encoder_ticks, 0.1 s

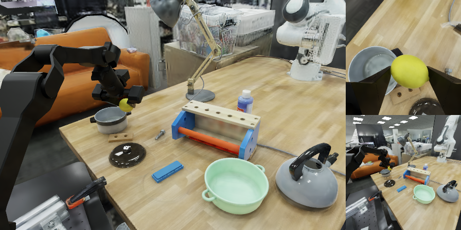R joints 34 142 126 -45 6 8, 503 319 110, 45 19 -87, 42 -91 2, 57. Camera 96 -318 471, 63 61 -49, 68 -74 -5
2435,3665,3485,1531,2113,2136,57

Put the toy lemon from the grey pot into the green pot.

2306,3608,3470,1434,2101,2164,53
